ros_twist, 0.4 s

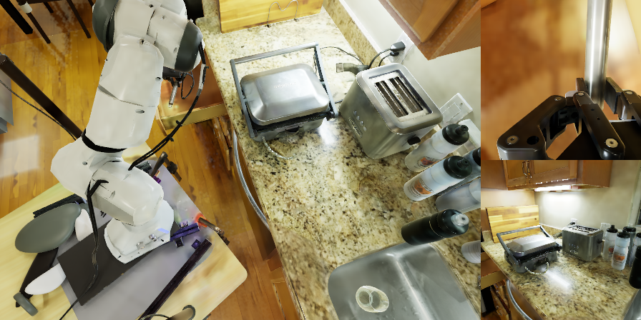R 393 480 -58, -1 -2 -100, -70 72 -1, 21. Camera 90 -339 871, 27 33 -90, 77 -64 0

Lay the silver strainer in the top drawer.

twist: {linear: {x: -0.001, y: 0.000, z: -0.107}, angular: {x: 0.00, y: 0.00, z: 0.01}}
gripper: {position: 0.000}
